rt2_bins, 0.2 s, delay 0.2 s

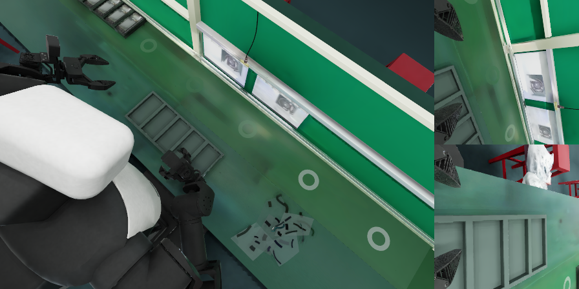R 183 78 65, 0 74 -68, 100 0 0, 92. L 275 433 259, 76 -33 -56, -40 -92 0, 92. Camera 187 -214 968, 20 19 -96, 68 -74 0

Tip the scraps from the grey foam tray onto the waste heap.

1 128 128 128 128 128 128 0 128 128 128 128 128 128 0
